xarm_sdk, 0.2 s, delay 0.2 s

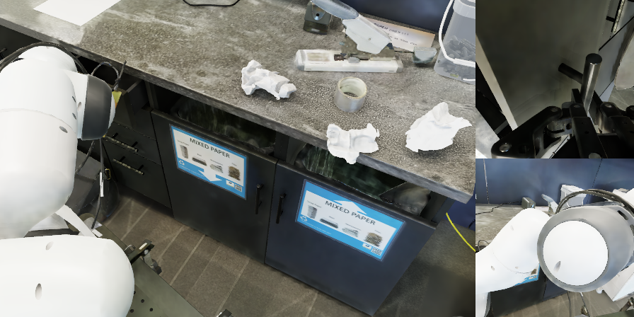R 412 700 -106, 44 63 -64, -74 -16 -66, 13. Camera 50 -275 726, 47 44 -76, 68 -73 0
arm.set_servo_cartesian([412.0, 699.7, -105.7, -134.1, 23.4, -55.7])
arm.set_gripper_position(127)

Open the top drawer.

arm.set_servo_cartesian([311.1, 673.7, -105.9, -143.7, 25.9, -58.4])
arm.set_gripper_position(0)
